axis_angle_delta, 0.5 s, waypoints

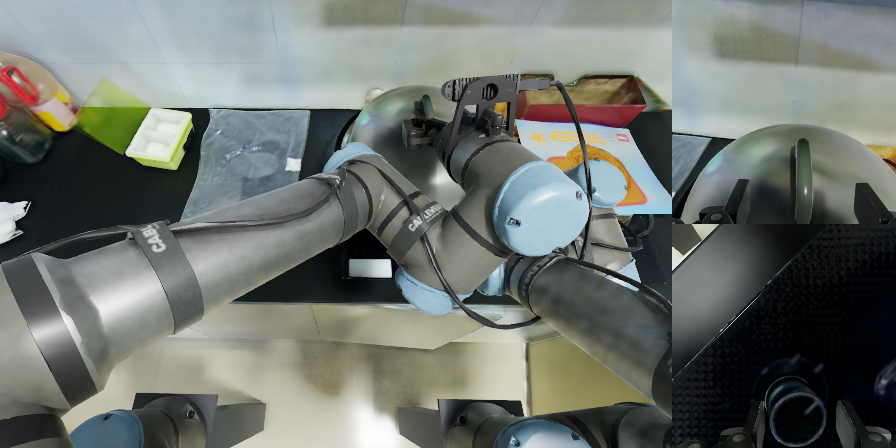R 401 -349 7, 11 16 -98, 68 70 19, 51. L 494 -179 304, 87 5 -49, 8 -100 4, 71. Camera 86 -20 727, 45 1 -90, 2 -100 0

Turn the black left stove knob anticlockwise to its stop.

right position: 0.1 0.0 -0.9; rotation: -0.73 0.68 0.00 7.1; gripper: 5.0
left position: -6.5 2.2 4.3; rotation: 0.17 -0.98 -0.14 0.3; gripper: 8.8
